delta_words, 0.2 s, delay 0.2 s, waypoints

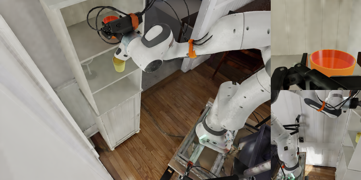R -112 433 715, -53 -1 85, 85 -2 53, 88. Camera 1385, 0 81 59, 100 0 0

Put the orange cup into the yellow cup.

R left 6 up 1 away 8 ccw 1 tipleft 1 open 1
